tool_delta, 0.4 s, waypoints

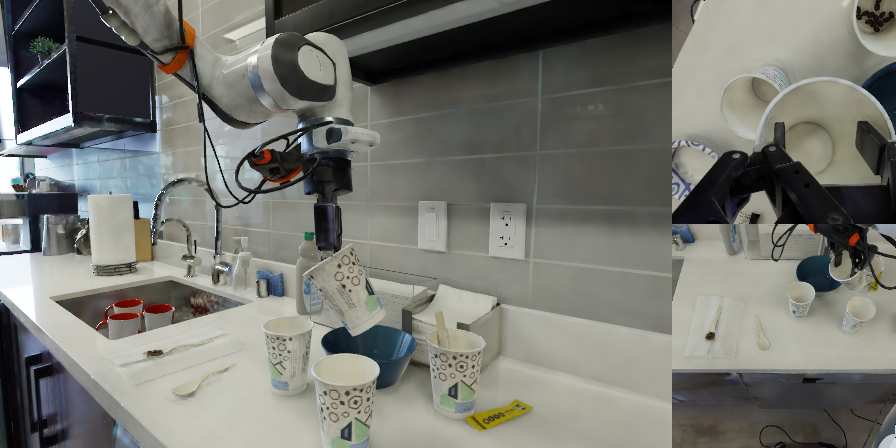R -9 124 575, 3 99 -16, 9 15 98, 51. Camera 350, 0 9 100, 100 1 0

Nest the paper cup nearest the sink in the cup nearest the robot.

R499446489492540487501
